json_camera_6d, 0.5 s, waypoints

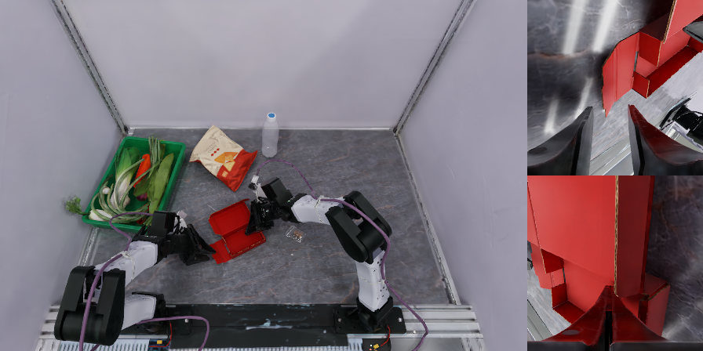R -52 183 1042, -73 32 60, 65 5 76, 0. L -172 244 982, 58 16 80, 65 -69 -33, 28. Camera 981, 2 -56 -83
{"right": {"position": [-0.052, 0.183, 1.042], "rotation": [-0.215, -0.944, 0.249, 0.649, 0.052, 0.759], "gripper": 0.000}, "left": {"position": [-0.172, 0.244, 0.982], "rotation": [-0.495, -0.709, 0.502, 0.648, -0.686, -0.330], "gripper": 0.028}}

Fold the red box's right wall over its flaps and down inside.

{"right": {"position": [-0.047, 0.188, 1.046], "rotation": [-0.221, -0.938, 0.265, 0.678, 0.047, 0.733], "gripper": 0.000}, "left": {"position": [-0.160, 0.241, 0.995], "rotation": [-0.508, -0.709, 0.489, 0.652, -0.687, -0.320], "gripper": 0.027}}
